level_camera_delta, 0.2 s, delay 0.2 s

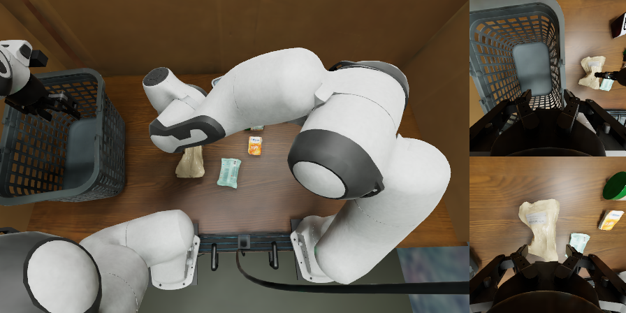R -164 777 325, 9 99 -13, 100 -9 0, 85. L -478 552 313, 0 100 -1, 100 0 4, 72. Camera 907, 0 94 33, 100 0 0

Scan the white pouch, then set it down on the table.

R494503501497500498499 L500500500500500500499
